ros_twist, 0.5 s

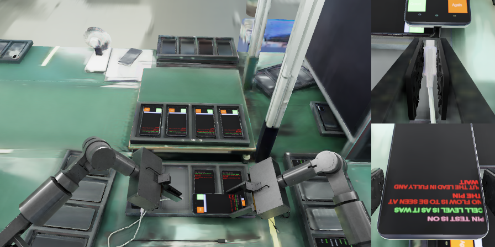R 523 -129 58, 0 71 -70, 100 0 0, 74. L 529 50 83, 1 -68 -73, -100 -1 1, 9. Camera 23 47 914, 71 -2 -71, 0 -100 3

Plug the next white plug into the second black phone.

right_twist: {linear: {x: 0.000, y: 0.000, z: 0.000}, angular: {x: 0.00, y: 0.00, z: 0.00}}
right_gripper: {position: 0.062}
left_twist: {linear: {x: -0.004, y: -0.019, z: -0.009}, angular: {x: 0.00, y: 0.00, z: 0.00}}
left_gripper: {position: 0.000}
